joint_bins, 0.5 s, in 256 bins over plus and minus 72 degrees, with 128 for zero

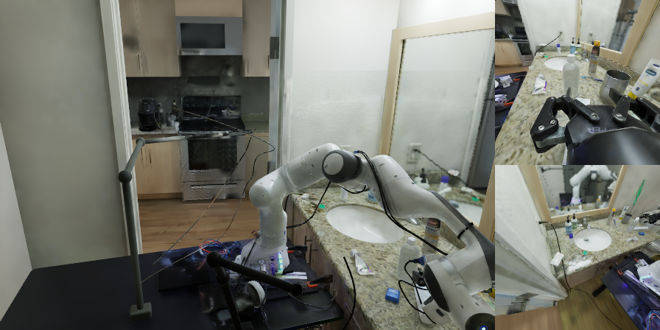R joints -47 54 -32 -79 70 59 28, 396 -417 111, 49 84 -25, 87 -49 4, 89. Camera -408 -1120 744, 25 92 -30, 97 -26 0

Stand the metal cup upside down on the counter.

125 135 137 139 142 130 142 254
